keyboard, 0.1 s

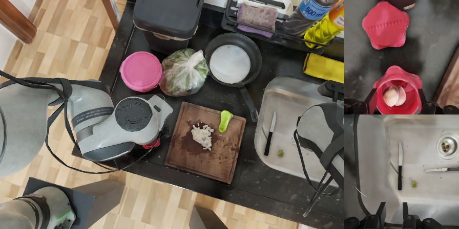R 400 735 91, 0 100 0, 96 0 -28, 26. L -75 814 84, 1 100 -1, 100 -1 8, 59. Camera 867, 0 98 19, 100 0 0

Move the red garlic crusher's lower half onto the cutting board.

R> x1 L> d13 r6 s8 e2 x10
